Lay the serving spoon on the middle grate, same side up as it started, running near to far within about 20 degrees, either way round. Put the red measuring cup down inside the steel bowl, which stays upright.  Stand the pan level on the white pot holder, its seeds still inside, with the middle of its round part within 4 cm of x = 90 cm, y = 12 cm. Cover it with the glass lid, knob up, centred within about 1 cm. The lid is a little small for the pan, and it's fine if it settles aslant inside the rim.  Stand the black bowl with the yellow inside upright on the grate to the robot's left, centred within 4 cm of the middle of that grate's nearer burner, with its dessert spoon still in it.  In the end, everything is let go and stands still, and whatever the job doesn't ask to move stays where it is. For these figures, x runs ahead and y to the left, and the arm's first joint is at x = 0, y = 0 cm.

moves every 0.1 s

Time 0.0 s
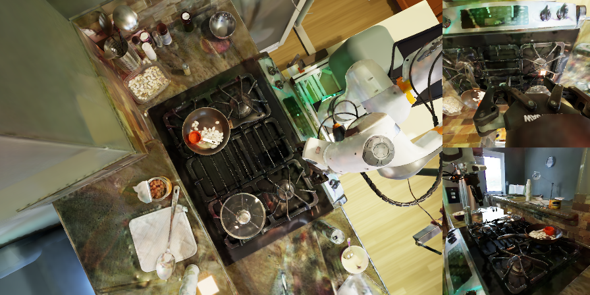C587 R572710246484598491539498408088e674627327

R491499497500498500460
R482498495499496501460
R469496491499492501460
R457494488498490501462
R449492486499489501472
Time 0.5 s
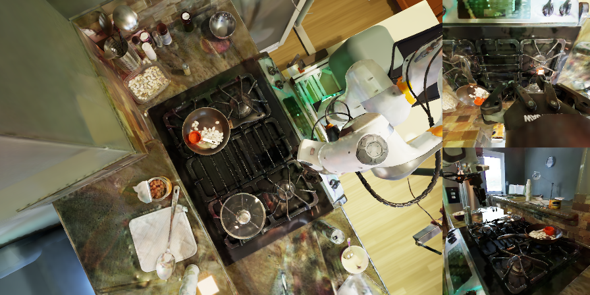C587 R566710244483598487545496411049e670625325

R444493485499488501482
R443493484500488502492
R443494484500488502500
R443494484500488502500
R443493485500488502500
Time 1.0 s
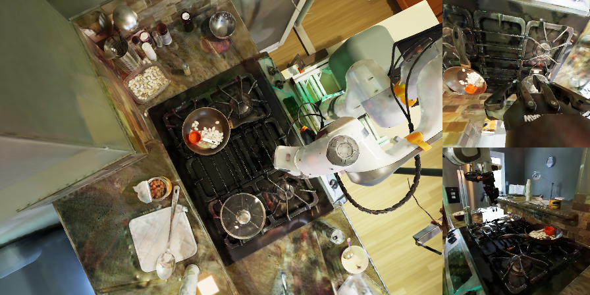C587 R549708239483597483556495417035e656618318

R443493485500487502500
R443493485499487502500
R443493484499487503500
R444493482499487503500
R445493480498487502500
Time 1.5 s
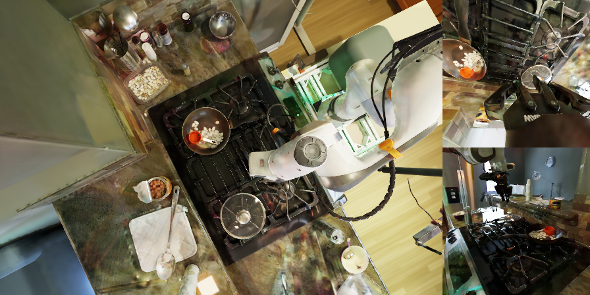C587 R532706236483596480568496426035e641615311

R446492479498488502500
R446492478497488502500
R446492478497488502500
R446492478497487501500
R446492479497487501500
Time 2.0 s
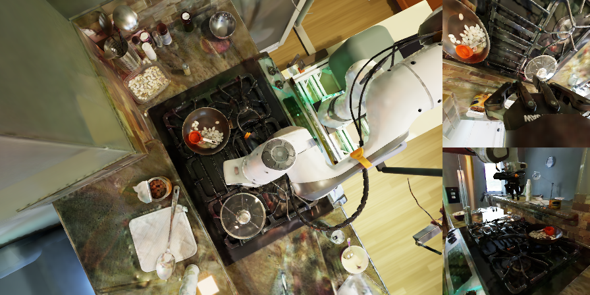C587 R515704231484595475577497436035e627615304

R446492479497487501500
R448493480498487501500
R449492480498487500500
R450492480498487500500
R450493478498487500500
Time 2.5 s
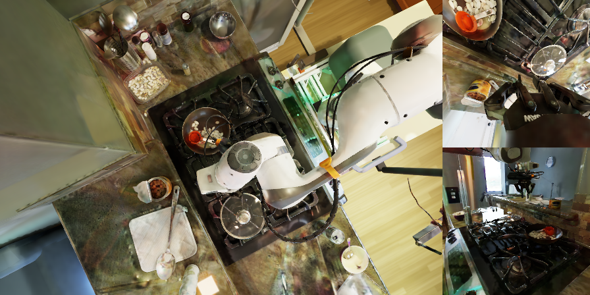C587 R498702225485594470585497448035e613618296

R449494478498487500500
R450496476498486500500
R450497475498486500500
R450499473498486501500
R451500470497486501500
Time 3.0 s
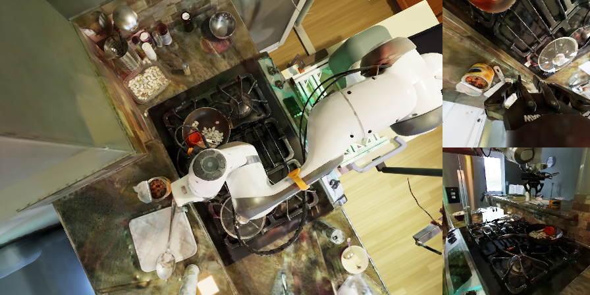C587 R482702218488594467592498461035e599625288

R453502467497486501500
R455503466497486500500
R456504464497487500500
R459504465497488500500
R467502472497490500500
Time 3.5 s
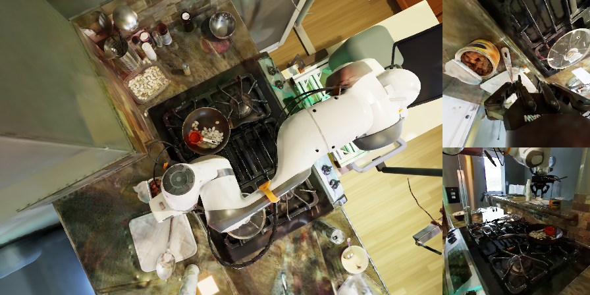C587 R469705207491593465596499474035e585637281

R471501475497491501500
R475499478496492501500
R478497480496492500500
R482497483497493500500
R484497486497494500500
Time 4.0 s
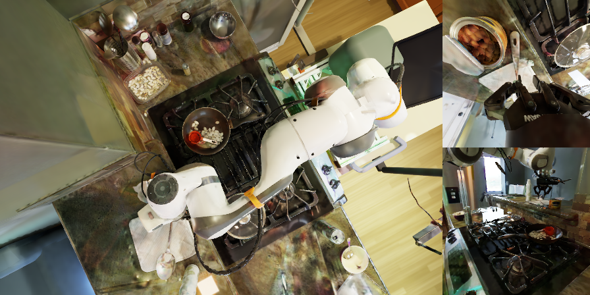C587 R462707201493592463598500480035e576648277

R486497488497495500500
R488496489498495500500
R489496490498495500500
R489496491498495500500
R490497491498495500500
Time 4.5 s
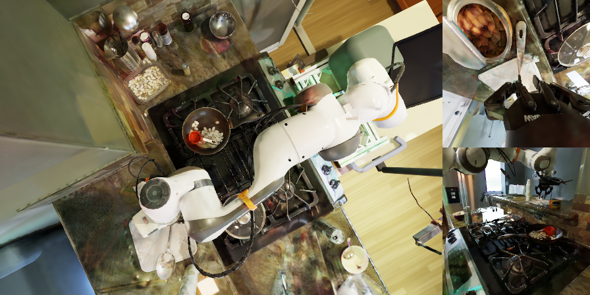C587 R459708197494592462599499484035e571656275

R491497494498496500500
R493496496498497501500
R495495498498497501500e494512500
R498494500
R499494500
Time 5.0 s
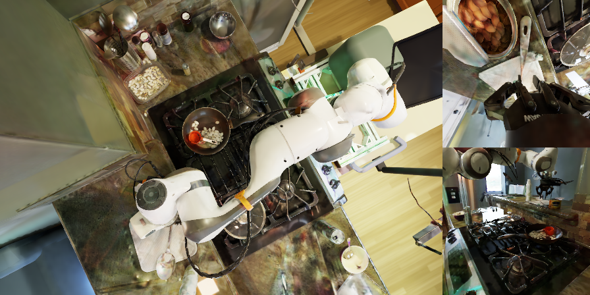C587 R457708196494592461599500485035e569661275

R499494500
R500495500
R500497500
hold
hold
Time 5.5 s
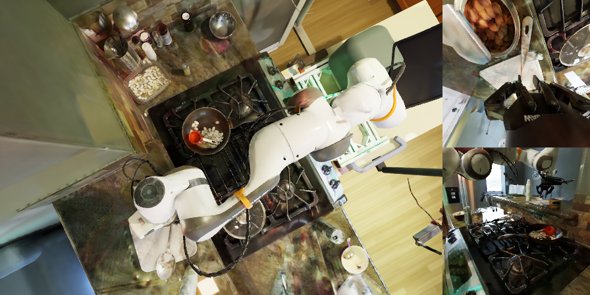C587 R457707196495591460599500487035e568662275

hold
hold
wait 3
R498507497501501500500
R495514494
R493521492501502501500
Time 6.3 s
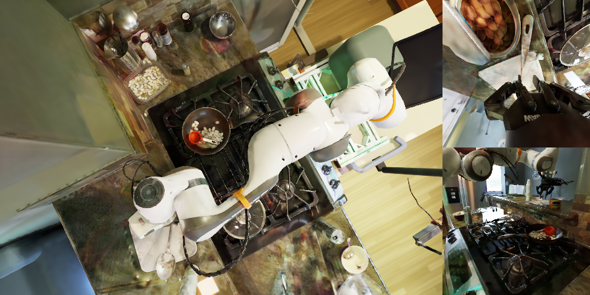C587 R457709196495591459599500488035e568663275

R492524492501503501500e496516494
R492522492501503501500
R490516492500504502500
R489511493500504503500
R490509494500504503500
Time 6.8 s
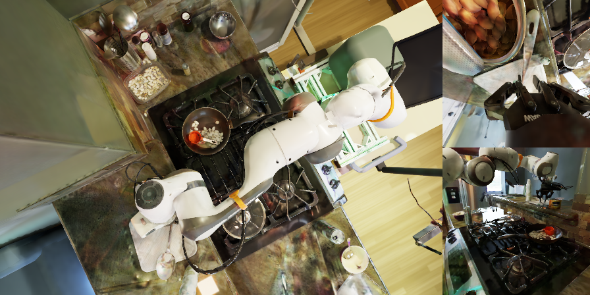C587 R456716194497592460599498488035e566668273

R492508495500504503500
R493509495500503503500
R493510496500503503500
R495510497500503502500
R496508498500503502500
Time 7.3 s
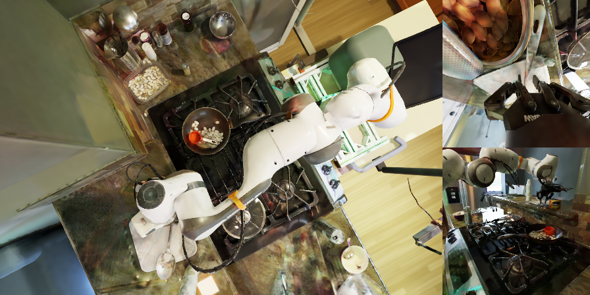C587 R455718194495591460599499487035e566669273

R497505498500503502500
R497504498501503502500
R498504498
R499504499
R500504500
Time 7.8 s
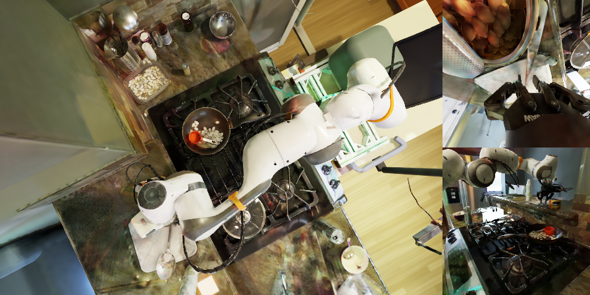C587 R454718192493591459599501486035e566669273

R501504502
R503504504
R503504505
R502503505
R502503504
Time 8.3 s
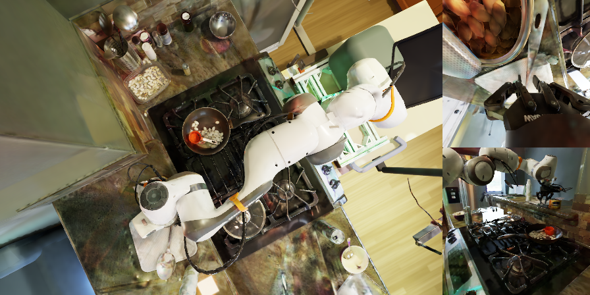C587 R454719192492591459599501484035e567667273

R501503504
R500503503
R500503502
R500503502
R500503502
R500503502500499499464
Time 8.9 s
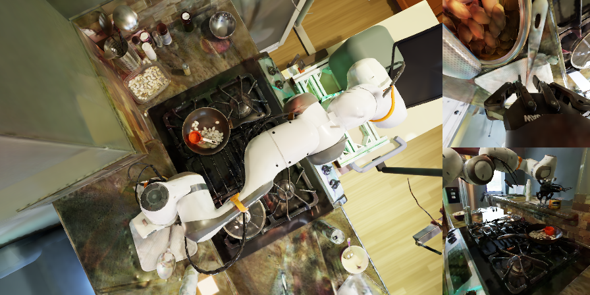C587 R454719193492591460599502484034e567666273

R500503502500499499464
R500503501500499499468
R501504501500499499478
R501504501500499499488
R500504500500499499488
R500504500500499499488
R500504500
R500504500
R500504500
R500504500
R500504500
R500504500
R500504500
R500504500
R502495502
R504486503
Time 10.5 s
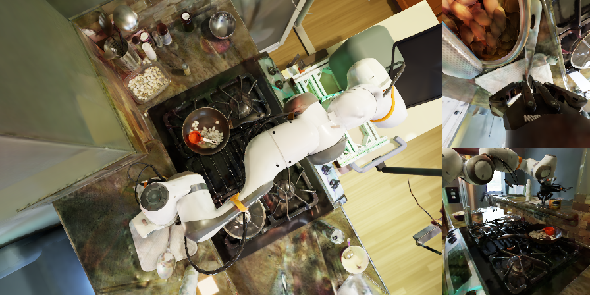C587 R454718193492592460599502484012e568665273

R509478508500508499490
R513471512500516499490
R517465515499523500490
R522461515499526501490
R527463516499527502490
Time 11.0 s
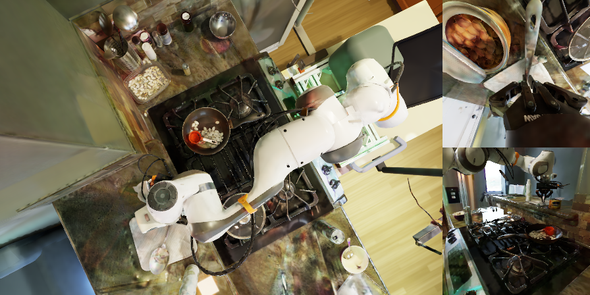C587 R456713198486592465593501464012e574653274

R530467518498527502490
R536474522498523502490
R540480527497520501490
R543485530497517502490
R544488531497515502490
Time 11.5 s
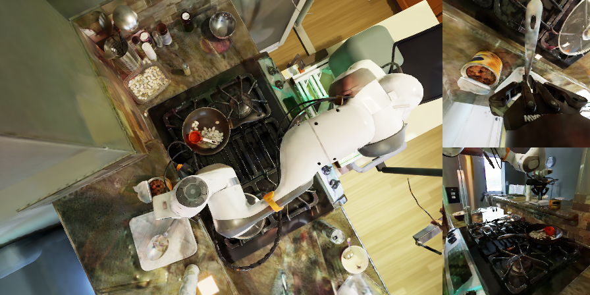C587 R466709208477593471580501440012e589635279

R545489530497515503490
R546489528497514503490
R545489527497514503490
R544488526497514503490
R542488526497514504490
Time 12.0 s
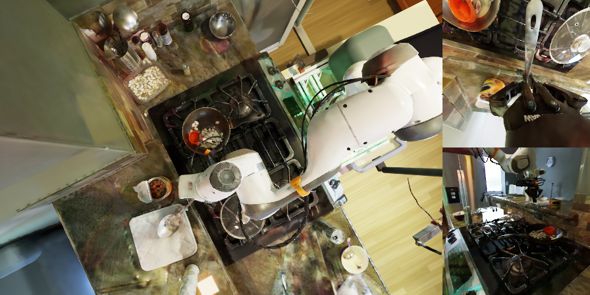C587 R481711221473593477568501426012e603624287

R541487525496513504490
R540487524496513504490
R539487524496513504490
R537490523496514504490
R536493522496514505490
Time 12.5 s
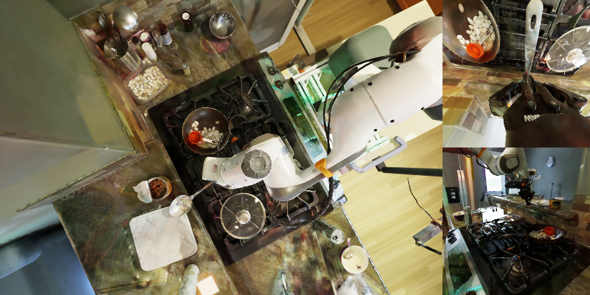C587 R496713233469594483554502416012e615617297

R534498519496513505490
R532501518496511505490
R529506515496507505490
R526509514496504505490
R522513512496501505490
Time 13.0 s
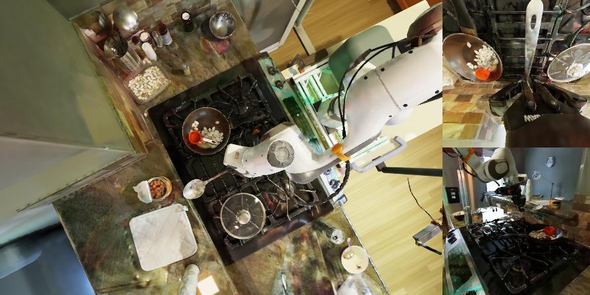C587 R509722243467594487544503410012e623615305

R519515510496501505490
R516517508496500505490
R513518507496500505490
R511520506496500505490
R508518504496501505490
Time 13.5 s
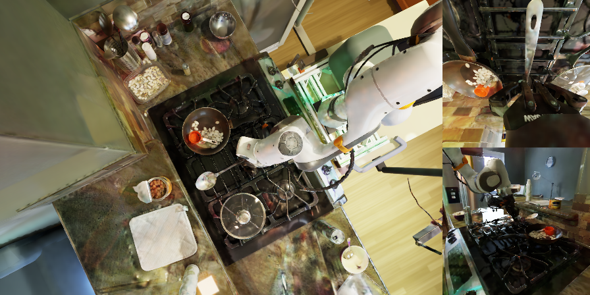C587 R519736249468594486545502411012e625615307

R502509500497501505490
R496507497497501505490
R490505494497500505490
R487506493497500505490
R486505492497500505490
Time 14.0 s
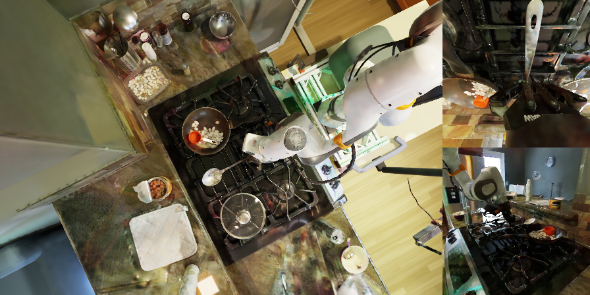C587 R524744252468593485544501410012e624615306

R484502492498500505490
R483500491498500505490
R482498490498501505490
R482499490498501505490
R483501491498501504490
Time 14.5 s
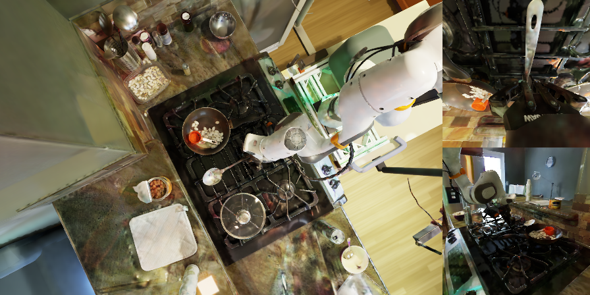C587 R524747252466593485545502411012e622615304

R484503491498501504490
R484501491498501503490
R484499492498501503490
R485498492498501502490
R485498492498501502490
R485498492498501502490
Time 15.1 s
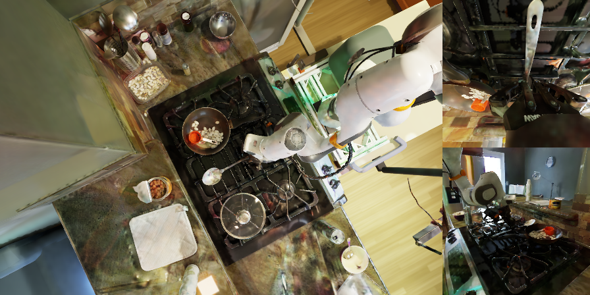C587 R524748252465592484544502410012e620616303

R485498492498501502490
R485498492
R487498493
R490498495
R493498497
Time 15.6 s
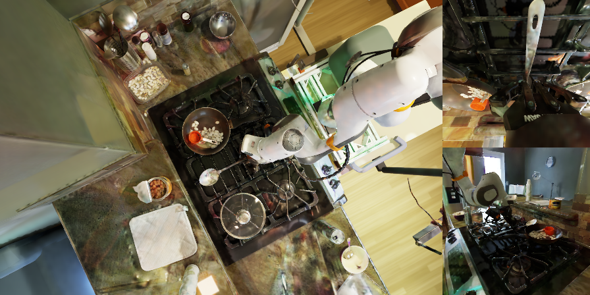C587 R521748250464592483543501410012e618616301

R495498498
R497497499
R498498500
R499498500
R499498500
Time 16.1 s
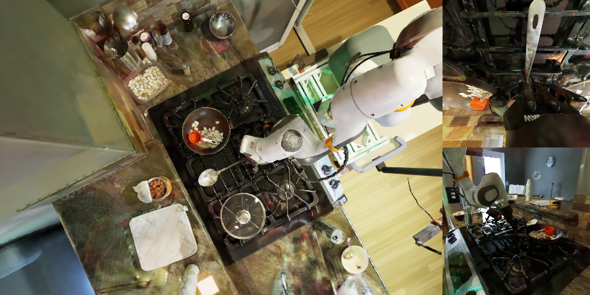C587 R520748250464592483543501410012e618616301

R500498500
R500497500500499501540
R500496500500499501540
R500487500500500500540
R500479500500501500540
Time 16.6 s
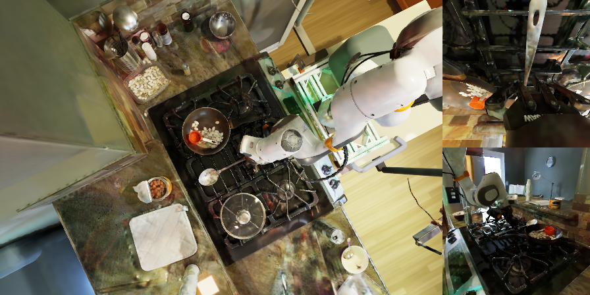C587 R520747249463591483544501410036e618616301

R500461501500503499540
R502446503501504498531
R495439509501506498521
R489440516501506498512
R482454523501506497500
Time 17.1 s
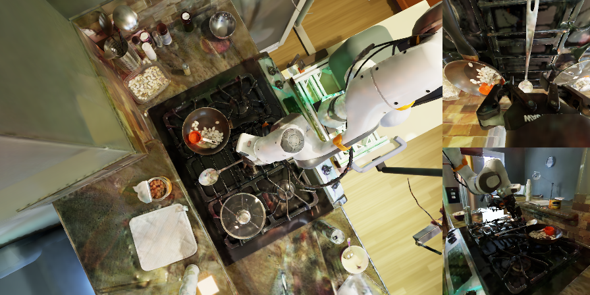C587 R515732250463592485539501408072e625615306

R476468527501505497500
R472480529501505497500
R469486529501505496500
R467491528501504496500
R464493527501504496500
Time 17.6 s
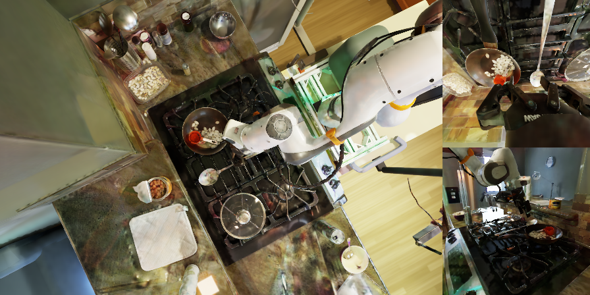C587 R504724260463592487534500406072e625615307

R463496526501504496500
R462497526502504496500
R462499526502504496500
R464500524502504497500
R473500519501503497500
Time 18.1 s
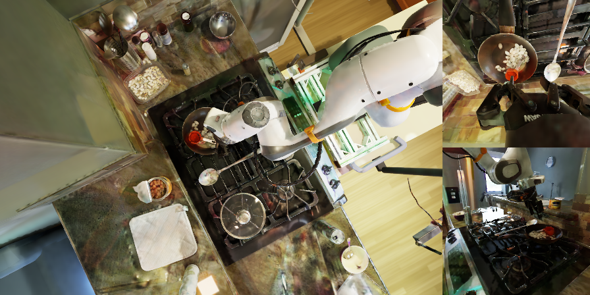C587 R490723269464593489530500405072e617616304

R477501516501503497500
R481500513501502497500
R483499513501502497500
R486498512501502497500
R489498510500502497500
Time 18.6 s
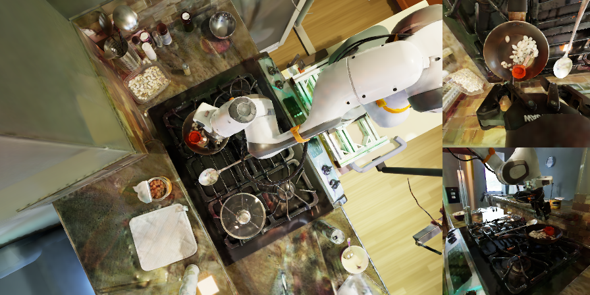C587 R483724273465593491528501404072e611618301

R491497509500502497500
R493497508500501497500
R493497509
R493497509500501498500
R495497508
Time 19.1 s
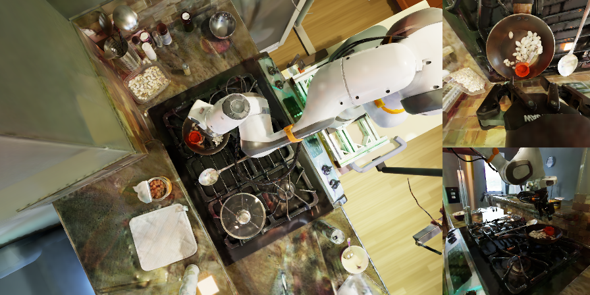C587 R480724276465593491527500404072e609619300

R497497506
R500497504
R501496503
R502496503
R502496503
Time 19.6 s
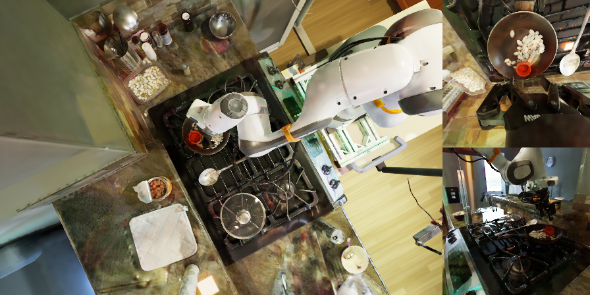C587 R479725276465593491526500404072e608619300

R502496503
R502497501
R502498500
R502499498
R502499498
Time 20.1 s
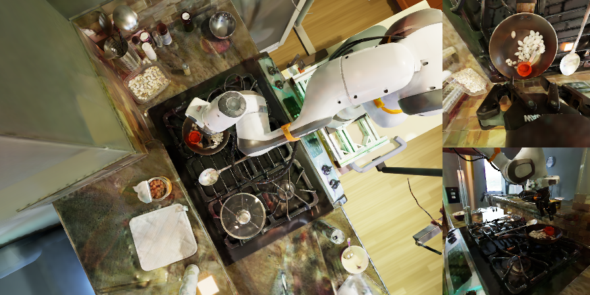C587 R479724277467594491526500403072e608619300

R502499499
hold
hold
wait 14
R497508499
R493516498
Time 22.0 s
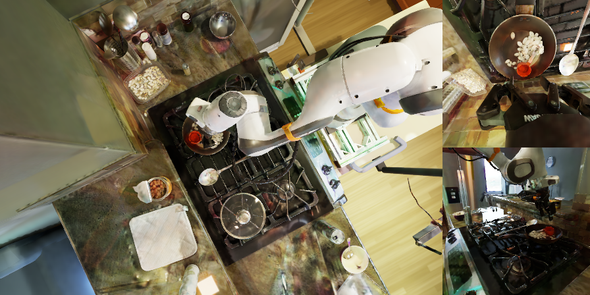C587 R480724277467594491526500403072e608619300

R488528497
R483536496
R481534496
R480533497
R480529497
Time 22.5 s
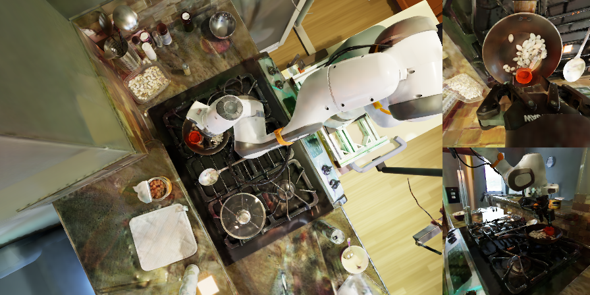C587 R479734276469595490526499403072e603621297

R480524498
R480521499
R481517499
R481515499
R482514499
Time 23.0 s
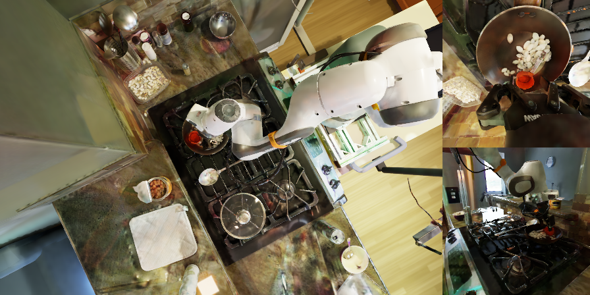C587 R478740276469595491526499403072e600623295

R482514499
R482514499
R482514499
R482511499
R483508499
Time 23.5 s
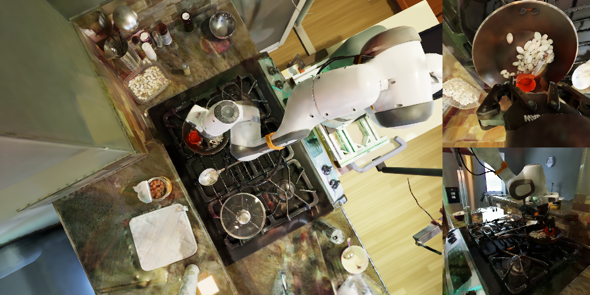C587 R477743276469595491526499403072e598624294

R484506499
R484505499
R484505499
R484505499
R487505500
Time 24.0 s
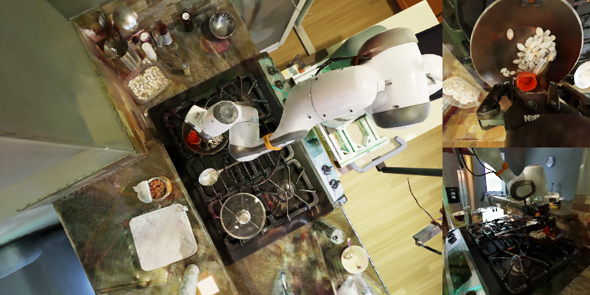C587 R475743275468594491526499403072e597625293

R491505500
R495503500
R498500499
R500498499
R501497500
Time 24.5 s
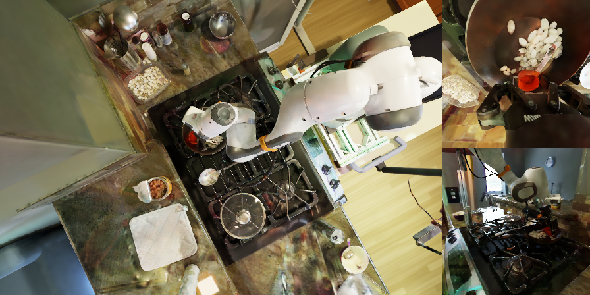C587 R473744275466594491526500403072e594627292

R502498500
R503498500
R503498500
R503498500
R503498500
R503498500
R503498500
R503499500
R503499500
R504500500
R504500501
R504501501
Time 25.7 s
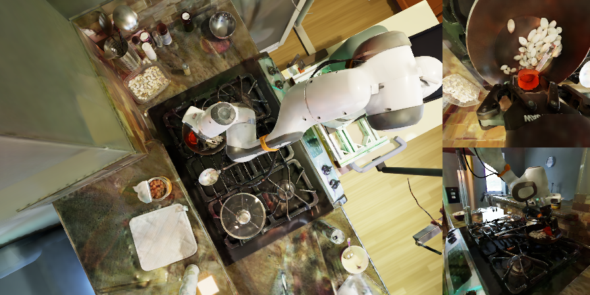C587 R473744275466594491526500403072e595626293

R503501501
R503501500
hold
R501500500501500499460
R500500500501500499460
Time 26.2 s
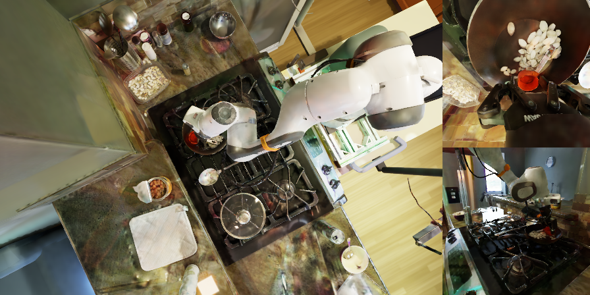C587 R474744275467594491526500403063e595626293

R500500500501500499460
R499500500501501499460
R499499501501501500460
R498499501501501500460
R498499501500501500460
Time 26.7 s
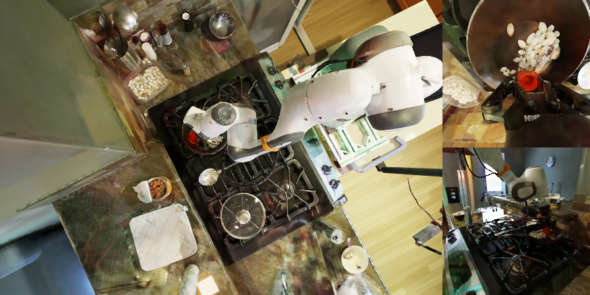C587 R474744275467594491526500404051e595626293

R498499501
R498499501
R498499500
R498499500
hold
